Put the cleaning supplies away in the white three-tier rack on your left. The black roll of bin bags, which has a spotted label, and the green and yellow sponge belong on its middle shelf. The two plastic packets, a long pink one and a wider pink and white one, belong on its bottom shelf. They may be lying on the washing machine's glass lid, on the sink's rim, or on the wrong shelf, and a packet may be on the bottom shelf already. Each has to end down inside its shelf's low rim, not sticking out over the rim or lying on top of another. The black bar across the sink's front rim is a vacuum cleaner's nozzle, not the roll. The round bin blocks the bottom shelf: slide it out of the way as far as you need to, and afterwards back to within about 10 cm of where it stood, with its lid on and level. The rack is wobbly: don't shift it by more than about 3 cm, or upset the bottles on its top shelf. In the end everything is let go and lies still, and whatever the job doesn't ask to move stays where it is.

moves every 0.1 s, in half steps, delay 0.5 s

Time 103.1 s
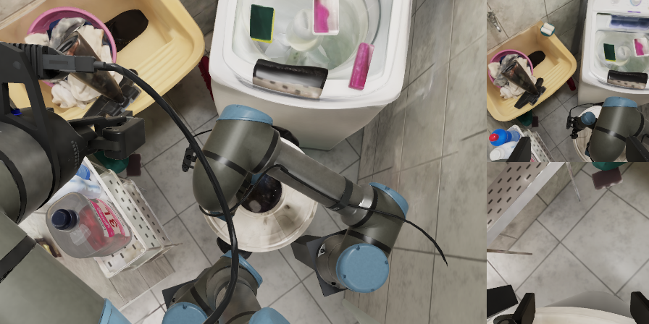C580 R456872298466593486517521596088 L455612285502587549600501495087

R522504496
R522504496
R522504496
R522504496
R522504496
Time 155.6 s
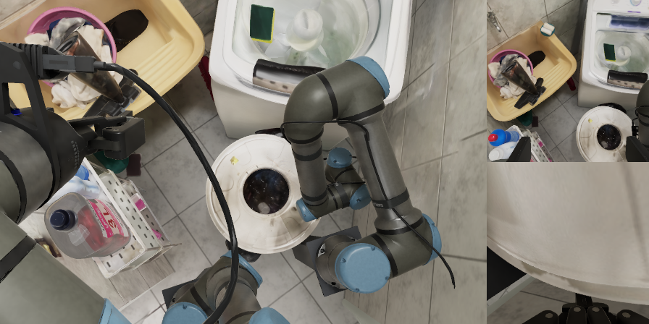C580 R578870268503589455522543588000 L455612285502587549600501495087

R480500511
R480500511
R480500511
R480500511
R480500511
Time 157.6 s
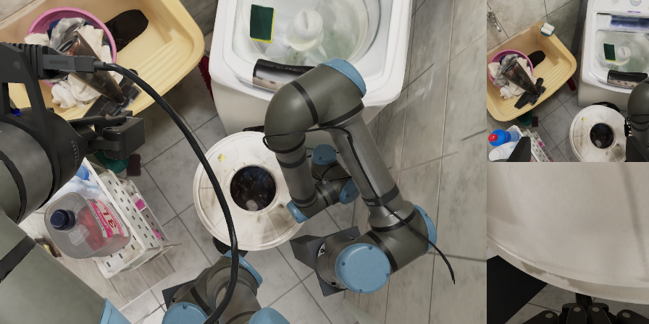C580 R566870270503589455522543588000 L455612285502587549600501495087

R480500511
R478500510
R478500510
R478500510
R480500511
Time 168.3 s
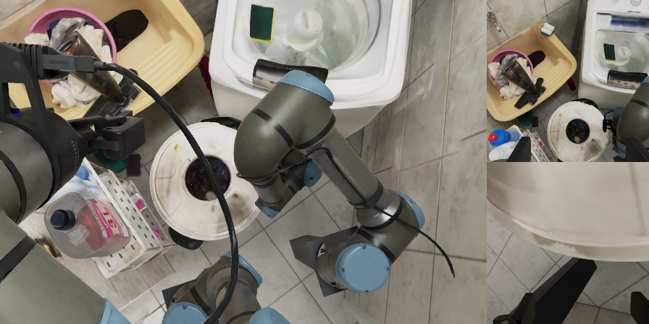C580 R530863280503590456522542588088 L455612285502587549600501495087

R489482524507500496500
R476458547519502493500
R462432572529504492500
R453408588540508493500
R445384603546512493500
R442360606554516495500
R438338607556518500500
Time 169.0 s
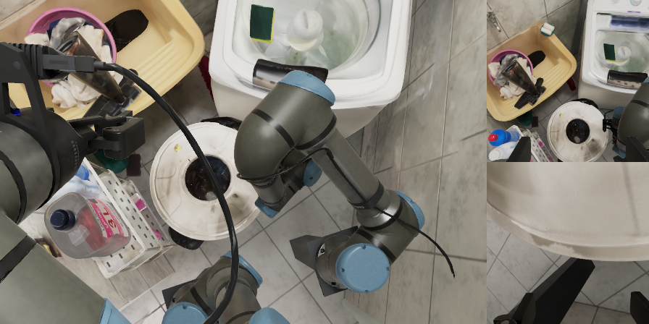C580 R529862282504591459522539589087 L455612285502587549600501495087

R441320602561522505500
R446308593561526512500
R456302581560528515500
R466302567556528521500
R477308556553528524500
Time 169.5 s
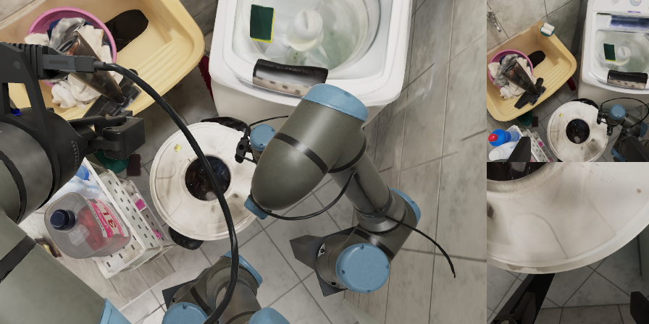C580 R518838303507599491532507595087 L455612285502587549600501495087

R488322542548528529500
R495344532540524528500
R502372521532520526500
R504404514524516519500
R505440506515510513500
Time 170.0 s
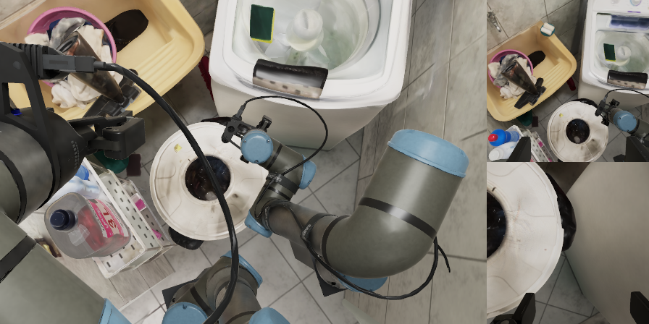C580 R508791323499592540554467577087 L455612285502587549600501495087

R501474502505504506500
R502494501
hold
hold
hold
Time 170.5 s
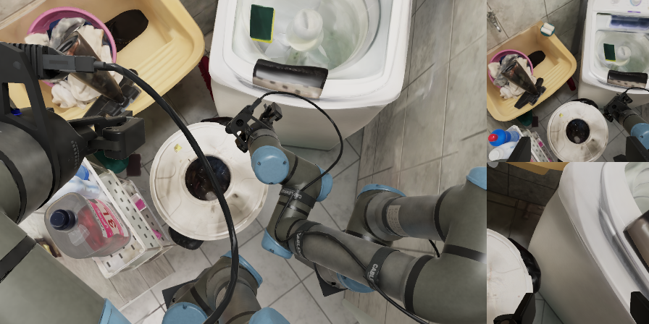C580 R507765328492579560570462560087 L455612285502587549600501495087

R494488521503510505500
R486464577508534521500
R480434655517564540500
R493420717524586555500
R518424739526590560500
R541442718526580553500
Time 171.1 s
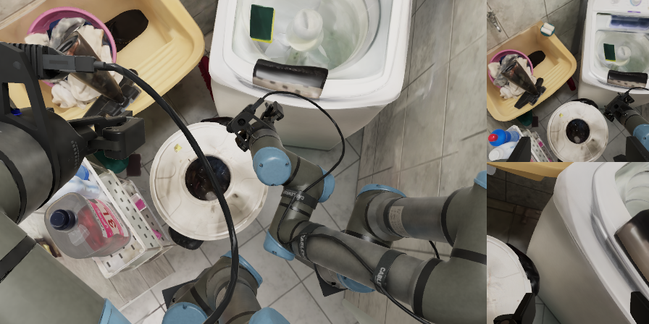C580 R508763329492579561572462559087 L455612285502587549600501495087

R541464652520556537500
R523484571510526517500
R508496517503506505500
hold
hold
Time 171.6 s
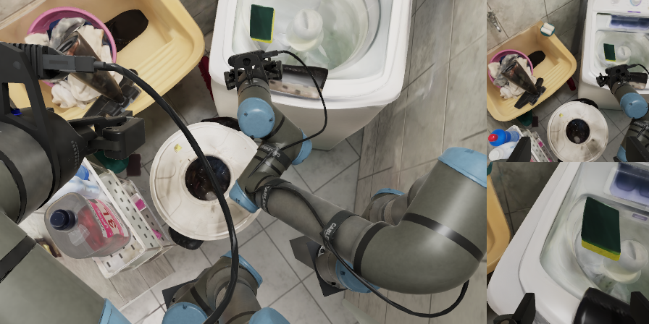C580 R507748367503567574599488508087 L455612285502587549600501495087

hold
hold
R500506506
R502512515
R503518520
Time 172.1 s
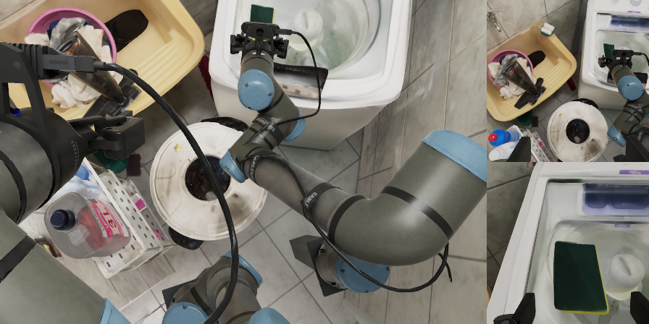C580 R511745381508563577599500490087 L455612285502587549600501495087

R502516521
R503516520
R502516521
R503518520
R500516521
R503516520
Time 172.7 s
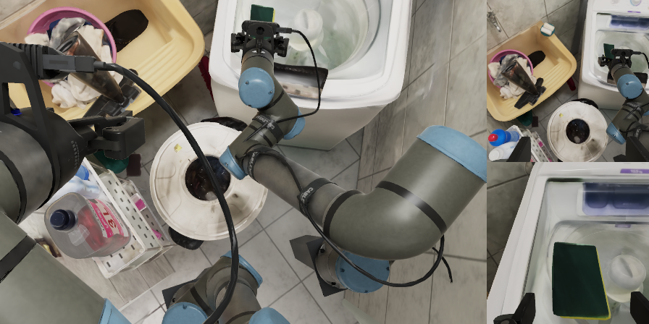C580 R511747384508563577599500490087 L455612285502587549600501495087

R502516521
R503518520
R502518521
R503518520
R503516520
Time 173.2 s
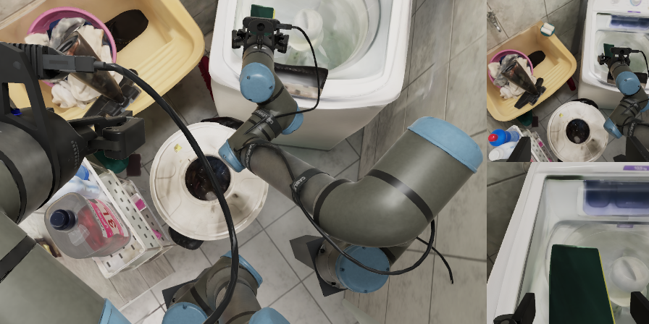C580 R512751388508563577599500490087 L455612285502587549600501495087

R500510513
R500510513
R500510513
R502512513
R500506508500500500460
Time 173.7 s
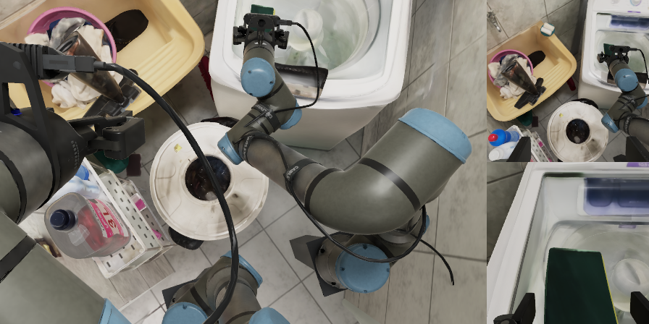C580 R513755393508563577599500490087 L455612285502587549600501495087

R499502504500500500460
R499500502500500500460
R500502500500500500460
R500502500500500500460
R500502500500500500460
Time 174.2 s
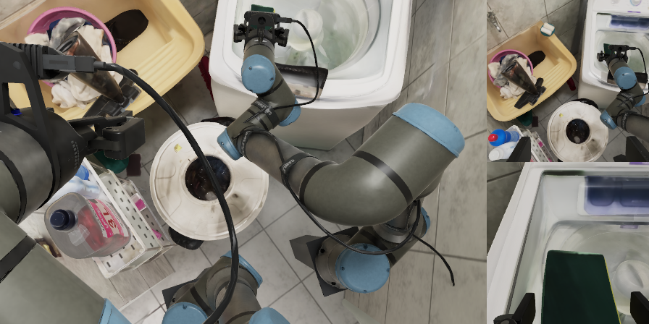C580 R513757395508563577599500490086 L455612285502587549600501495087

R500502500500500500460
R500502500500500500460
hold
hold
hold
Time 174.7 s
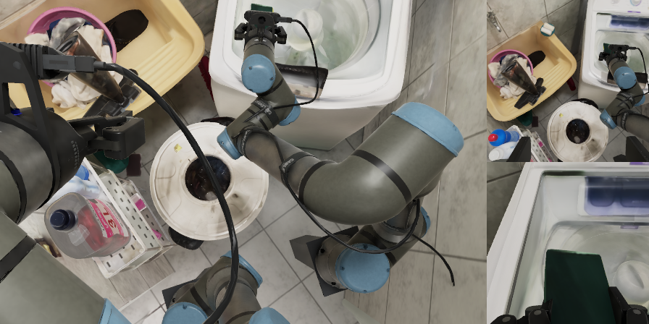C580 R513757395508563578599500490052 L455612285502587549600501495087

hold
R500492500
R500482500
R500474500
R500468500
R500468500500500500460
R500466500500500500460
R499476502500500500460
R500486500502500501460
R500494500502500501460
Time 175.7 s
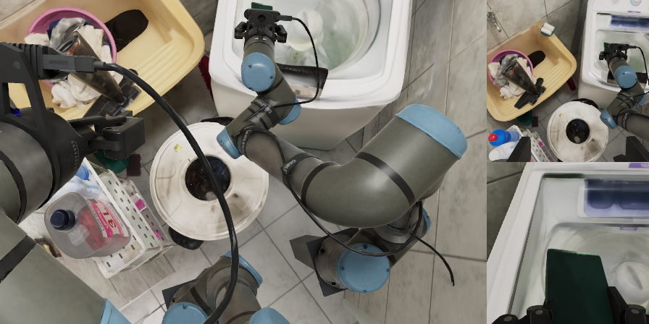C580 R513754395508563577599499490051 L455612285502587549600501495087

R500496500502500501460
hold
hold
hold
R485498494499494502490
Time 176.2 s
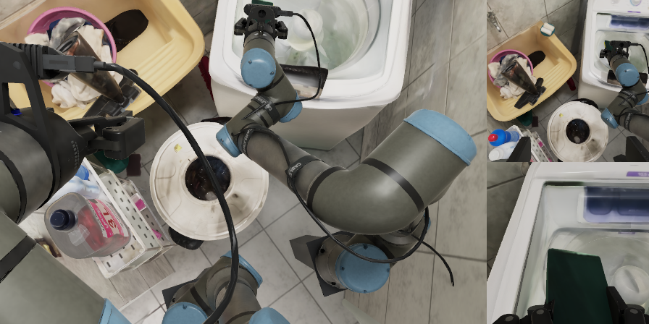C580 R513750395509563577599499490049 L455612285502587549600501495087

R445502474498476501490
R390504443496450501490
R341500408498426499490
R315490377504412501490
R310482353510404503490
R322472338515404504490
R351466340520412504490
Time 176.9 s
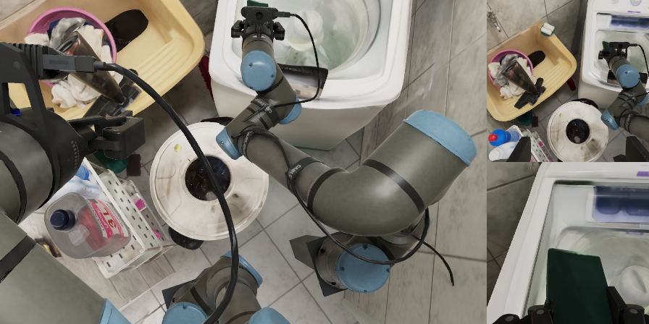C580 R504750391498564577600500503049 L455612285502587549600501495087

R388466361520428504490
R433478408514454502490
R473488457506478502490
R495496488
hold
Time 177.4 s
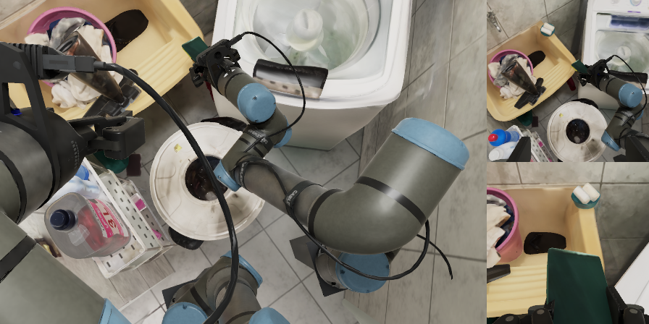C580 R464746359445558561573498568049 L455612285502587549600501495087

hold
hold
R490510493501496498490
R461536468502480492490
R421574429506458487490
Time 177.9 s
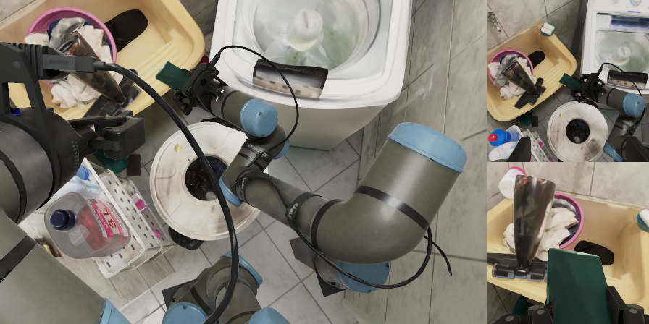C580 R456743347433554552558494581049 L455612285502587549600501495087

R393608390509436484490
R383630360511424482490
R388636340513416485490
R405632335514418489490
R427618343512426495490
R450594371509440498490
R471562414504460499490
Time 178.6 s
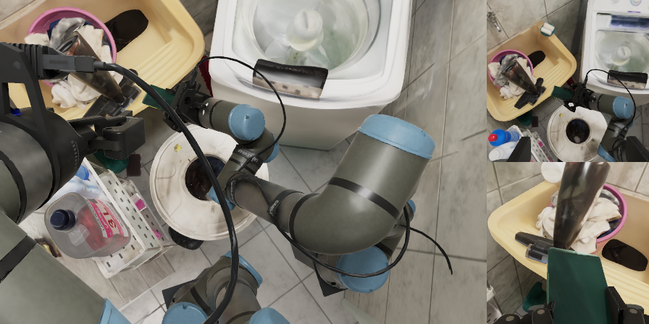C580 R440760330424558530526486595048 L455612285502587549600501495087

R488528461502482499490
R497508489
hold
hold
hold
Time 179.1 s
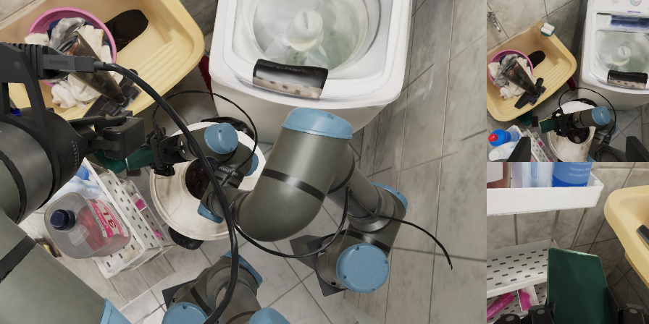C580 R424783299421561493474477594048 L455612285502587549600501495087

R486510498500498500490
R452534492501490502490
R407572483503480503490
R373610471503472503490
R360636459506468502490
R367652449506468502490
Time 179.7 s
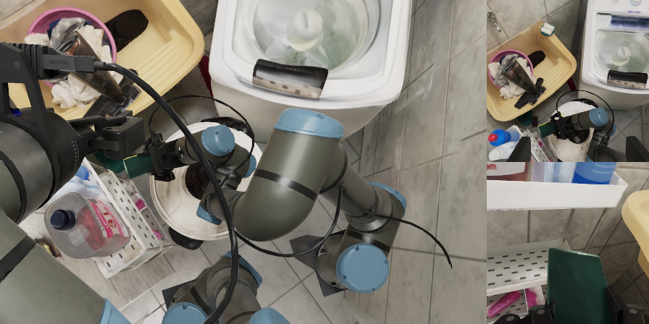C580 R423784298421561492472477593048 L455612285502587549600501495087

R385650444505470504490
R415630450503476503490
R450590465501484502490
R480544484502492501490
R497516495
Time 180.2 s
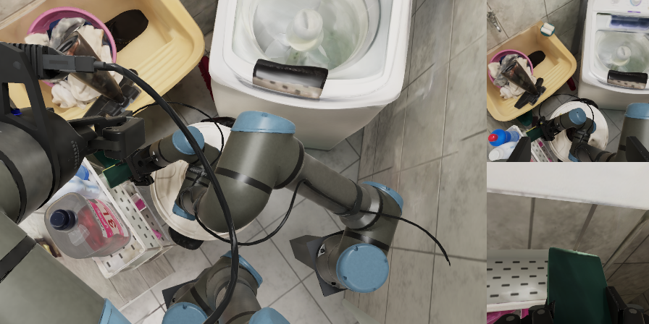C580 R397807291423560478455473585048 L455612285502587549600501495087

hold
hold
hold
hold
hold
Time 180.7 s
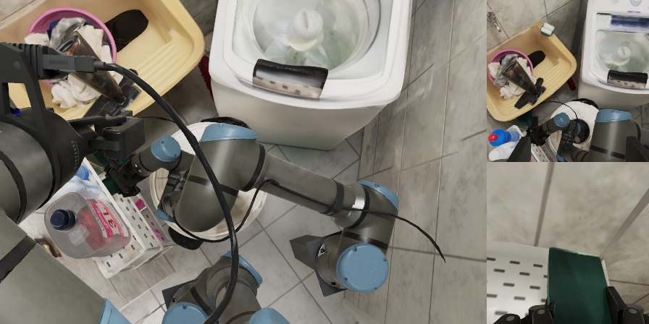C580 R385825284425559470445471578048 L455612285502587549600501495087

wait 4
R492500493497500503490
R485500487494500507490
R478502483491500510490
R480502484493498510490
R477504485493498510490
R480506484495498509490
R481510486496500507490
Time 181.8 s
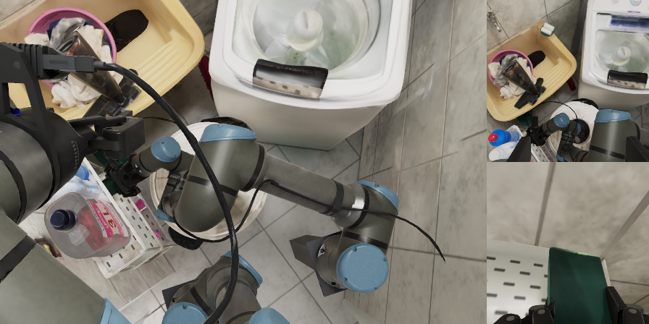C580 R385825283424558469446471579048 L455612285502587549600501495087

R483514487
R486518490502500501490
R490520493505498497490
R495524496509498492490
R496526499509498490490
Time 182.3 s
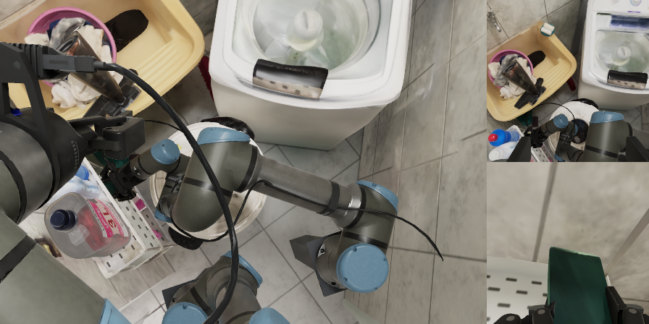C580 R380827280420550466447471580048 L455612285502587549600501495087

R498526499512500489490
R498520501512500489490
R498518499512502487490
R496518499512502489490
R496512499509502492490
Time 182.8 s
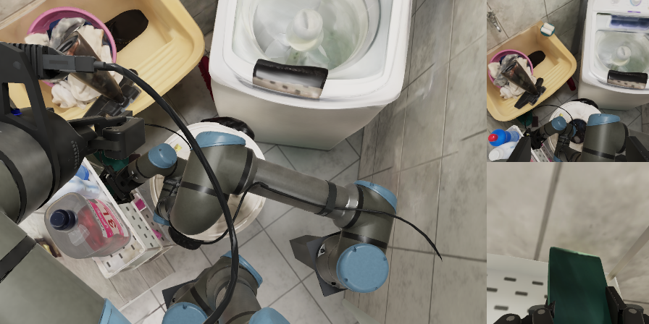C580 R378832278423554467445469578048 L455612285502587549600501495087

R496510501508500494490
R498508501506500493490
R496510501509502492490
R496504501506502495490
R496500499502500499530
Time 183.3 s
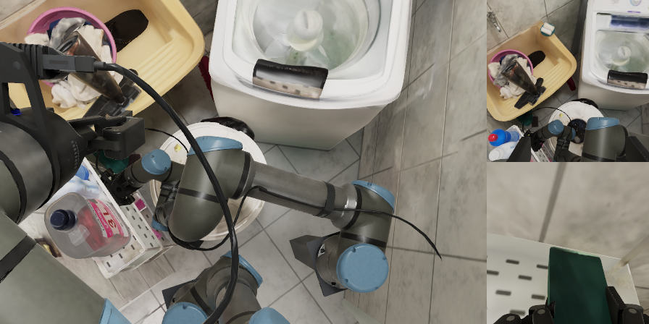C580 R378838278427563472444468576048 L455612285502587549600501495087

R498494501500500500530
R498494501500500500530
R499496504500500500521
R498494501500500500508
R498496501
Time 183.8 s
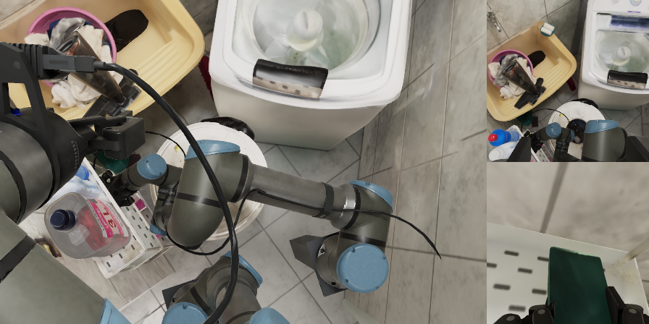C580 R378841278430568476442467575048 L455612285502587549600501495087

hold
hold
hold
hold
hold
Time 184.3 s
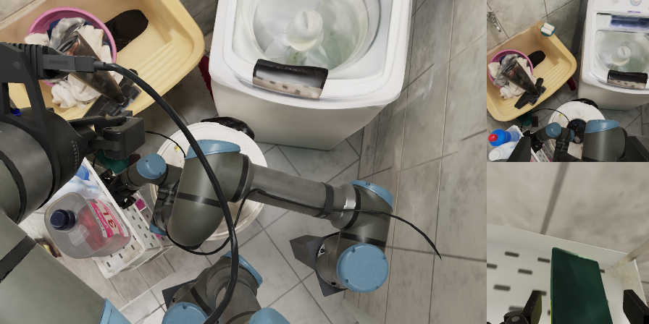C580 R378840278430568476442467575077 L455612285502587549600501495087

hold
R502494494497502503500
R501488490496504505500
R502482486496504507510
R502484486496504505510
R502482486496504505510
R503482484496504505500
R503488490
R501494496
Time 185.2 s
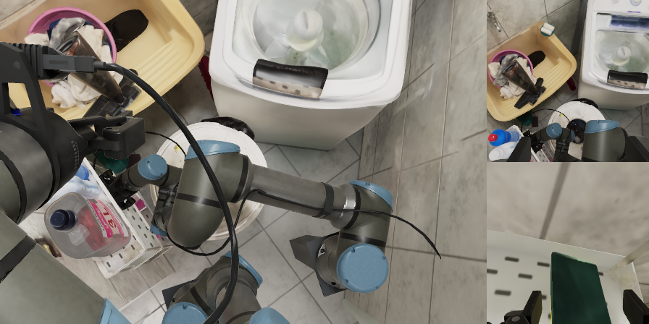C580 R378838276428566476444467576078 L455612285502587549600501495087

hold
hold
R524492509490504497500
R586472527467512486500
R665444542439522472500
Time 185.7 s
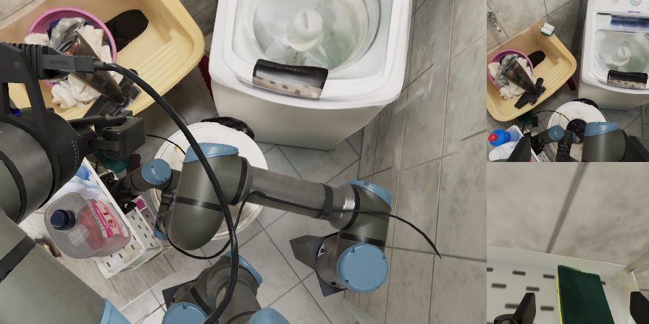C580 R378835274426563477447467578087 L455612285502587549600501495087

R717418542421528464500
R716410525422530467500
R657428512442522477500
R576464503472512488500
R518490501492502498500
hold
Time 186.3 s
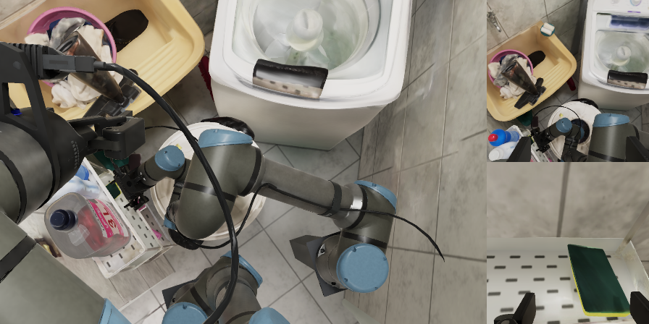C580 R397829278430564467452493587087 L455612285502587549600501495087

hold
R502504501
R502504501
hold
hold
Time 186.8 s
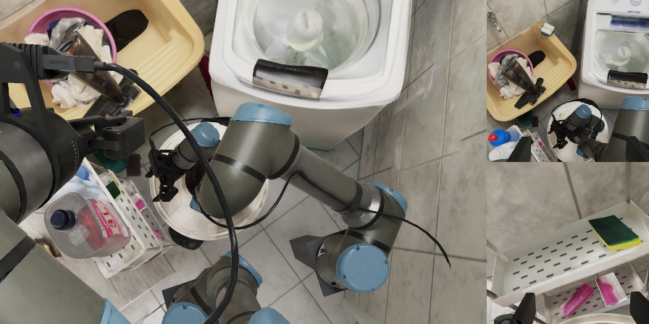C580 R421818280434560455464526589087 L455612285502587549600501495087

hold
hold
R499490510502502499500
R497464539507508496500
R496426578514514494500
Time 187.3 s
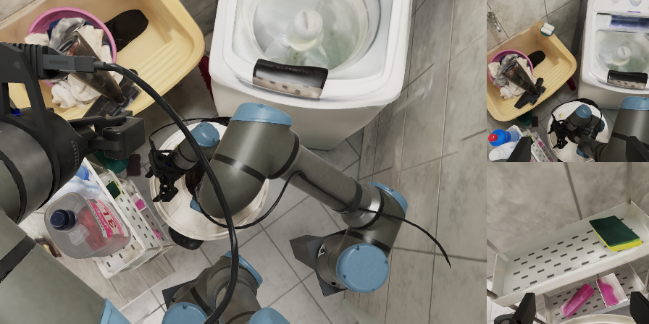C580 R422818281434561456464526589087 L455612285502587549600501495087

R504384616522520490500
R522350640527522487500
R549324652530526484500
R581312651532526482500
R612308639533528480500
R636314621533526478500
R645332595529524479500
R640356570525520480500
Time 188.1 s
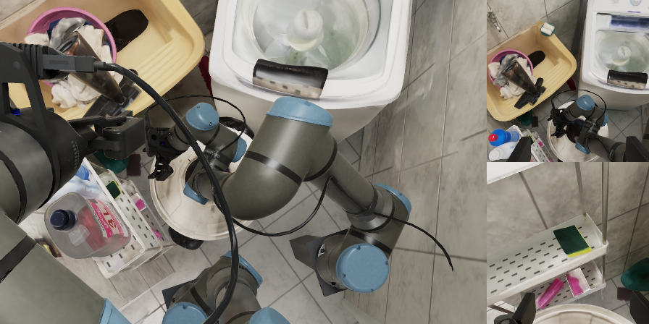C580 R424797302434571473478516596087 L455612285502587549600501495087

R618390545517516484500
R578432525511510491500
R537470509505504497500
R510492501
hold
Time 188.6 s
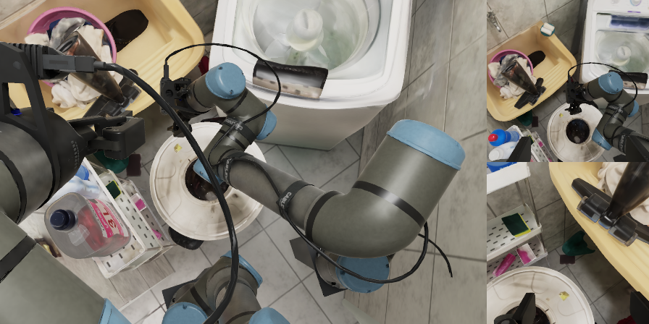C580 R450757330444583504498493600087 L455612285502587549600501495087

hold
hold
hold
hold
hold
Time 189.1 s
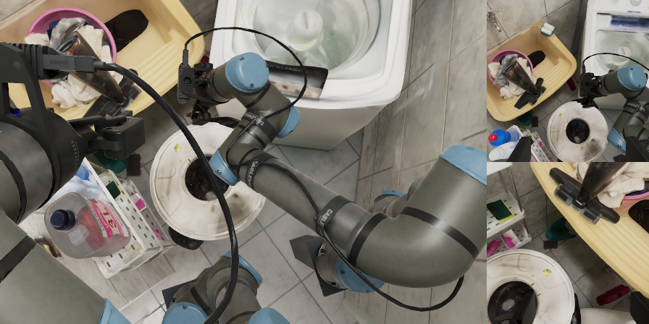C580 R463745334449585513503487599087 L455612285502587549600501495087

R516504511499502496500
R558516538501508484500
R621530571499516468500
R678540589498524458500
R720538589494526450500
R737532573490524449500
R729520550487520450500
R690510528488516461500
R625502514493510475500
R557500506497504489500
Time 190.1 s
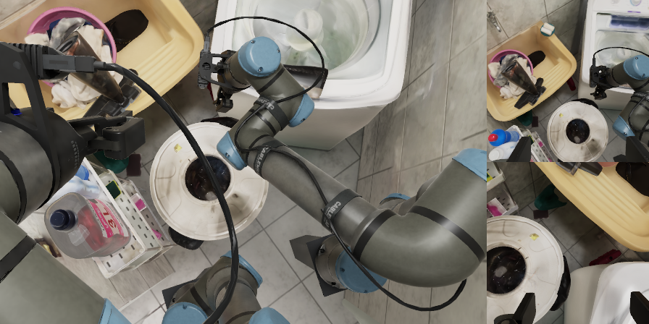C580 R486751346469594516511487599087 L455612285502587549600501495087

R514500502
hold
hold
hold
R500508500
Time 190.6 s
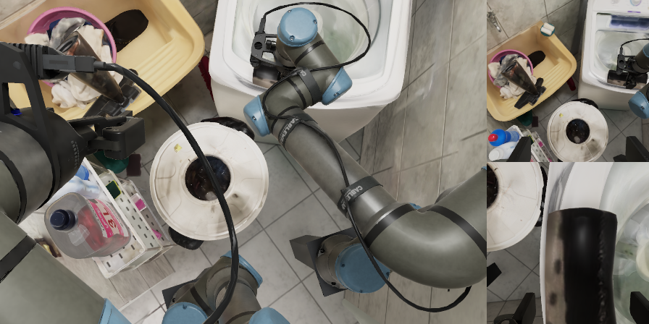C580 R529755355501599510520490597087 L455612285502587549600501495087

R500516500
R499526502
R499528502
R500530500
R502528501
R502528501
R502528501
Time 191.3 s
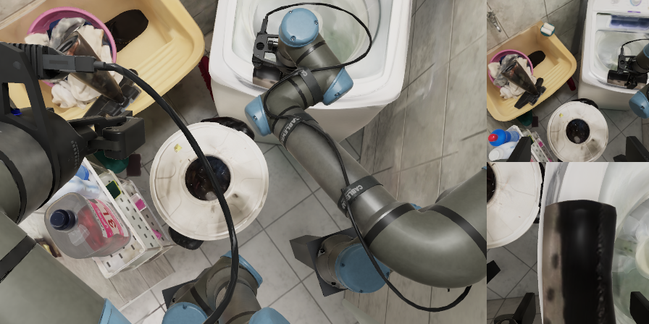C580 R529756355502599511520489597087 L455612285502587549600501495087

R502520501
R502520501
R502518501
R502520501
R502512501500500500460
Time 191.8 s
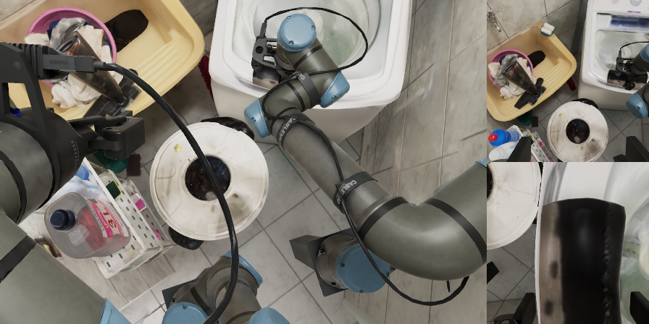C580 R529762355502599511520489597087 L455612285502587549600501495087

R502506501500500500460
R502504499498500499460
R503498497498500499460
R503500497498500499460
R502500499500500500460
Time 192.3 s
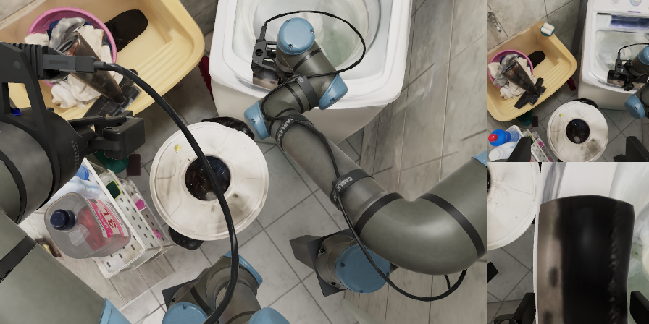C580 R529765356502599511520489597086 L455612285502587549600501495087

hold
hold
hold
hold
R500490500
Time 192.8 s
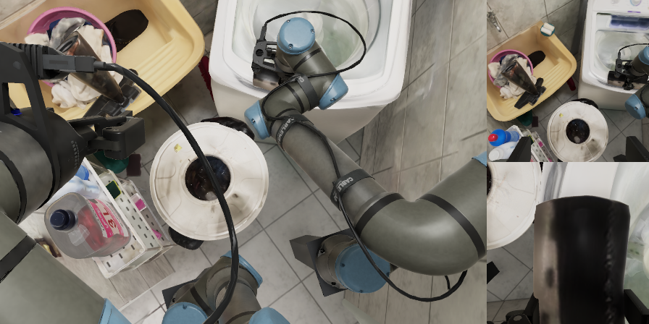C580 R529765355502599510520490597075 L455612285502587549600501495087

R500482500
R500474500
R499472502
R499472502
R499472502
R500482500
R500490500
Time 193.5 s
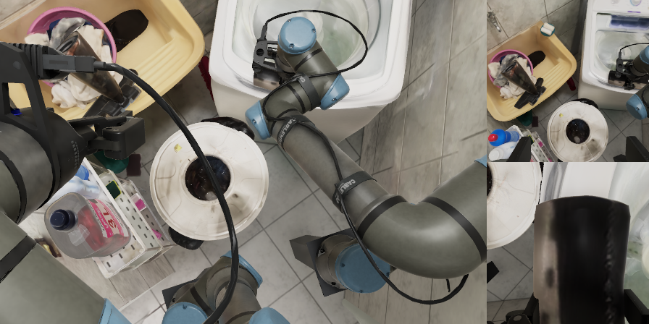C580 R529763355502599510520489597075 L455612285502587549600501495087

hold
hold
hold
R492500498499502502490
R474502490498508506490
